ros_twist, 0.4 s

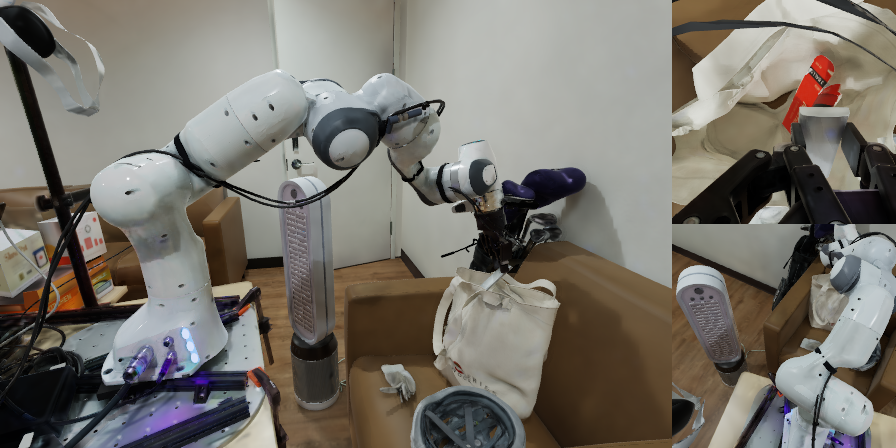R 796 6 167, 22 -19 -96, -29 -95 13, 33. Camera 118 -638 563, 29 91 -30, 95 -32 -4

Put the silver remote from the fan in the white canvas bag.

twist: {linear: {x: 0.001, y: -0.002, z: -0.125}, angular: {x: -0.01, y: 0.02, z: 0.05}}
gripper: {position: 0.000}
